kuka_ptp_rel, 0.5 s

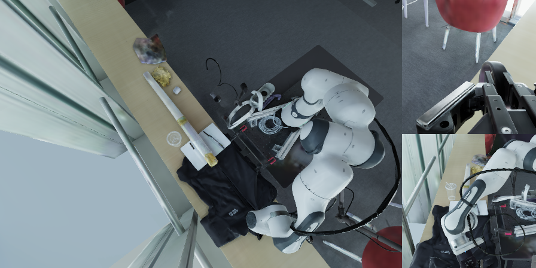R joints 28 54 3 -90 65 114 39, 442 499 140, -50 71 -49, 82 58 0, 17. Camera 700 -8 1102, -16 -23 -96, -82 57 0

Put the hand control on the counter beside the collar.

PTP_REL {A1 0.40, A2 5.32, A3 0.44, A4 5.38, A5 -0.34, A6 0.31, A7 0.40}
GRIP(0.1)
